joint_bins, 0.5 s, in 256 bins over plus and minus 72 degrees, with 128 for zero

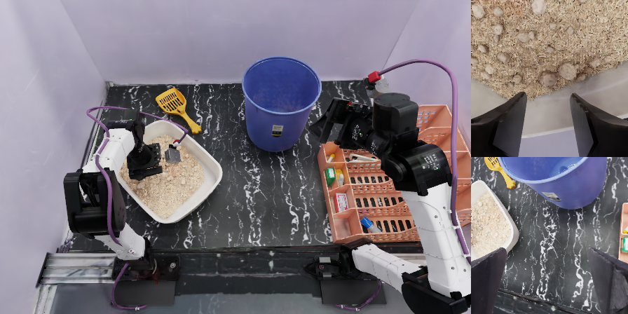R joints 19 60 88 -57 -2 25, 251 -194 375, 82 31 -48, 13 -92 -38, 86. L joints 3 92 67 -60 3 81, 291 345 87, 8 -5 -100, -98 -20 -7, 44. Camera -182 27 972, 51 1 -86, 0 -100 -1

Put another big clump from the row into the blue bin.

128 128 128 128 128 128 255 128 128 128 128 129 128 134
